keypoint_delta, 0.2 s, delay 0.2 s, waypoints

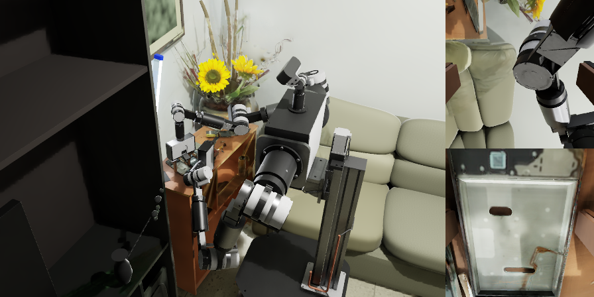R -201 1237 1644, 0 100 0, -75 0 -66, 74. L -30 1094 1618, 38 5 93, 2 -100 4, 74. Camera 1252, 0 56 83, 100 0 0

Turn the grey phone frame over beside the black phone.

R510453504498502498498500498 L500500500500500500500500500
